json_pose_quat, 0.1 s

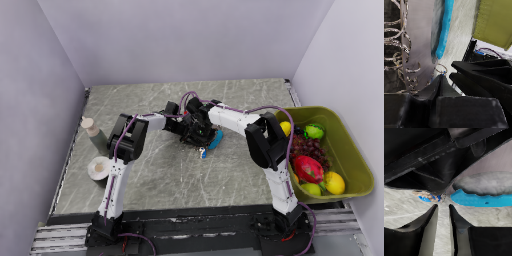R 338 -56 43, 9 15 -99, 80 -60 -2, 16. L 356 -30 30, -21 -89 -41, -7 -40 91, 2. Camera -141 19 881, 57 -2 -82, -6 -100 -2
{"right": {"position": [0.338, -0.056, 0.043], "rotation": [0.046, -0.892, -0.443, -0.072], "gripper": 0.016}, "left": {"position": [0.356, -0.030, 0.030], "rotation": [0.541, 0.834, -0.087, -0.067], "gripper": 0.002}}

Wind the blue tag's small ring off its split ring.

{"right": {"position": [0.340, -0.055, 0.045], "rotation": [0.045, -0.893, -0.441, -0.079], "gripper": 0.017}, "left": {"position": [0.354, -0.031, 0.026], "rotation": [0.537, 0.836, -0.087, -0.069], "gripper": 0.000}}
